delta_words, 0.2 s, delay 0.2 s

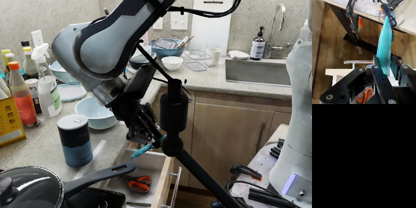R 5 395 524, 62 79 -3, -22 14 -97, 23. Camera 523, 0 48 88, 100 0 0

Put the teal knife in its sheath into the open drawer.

R left 1 down 26 tipaway 0 close 22
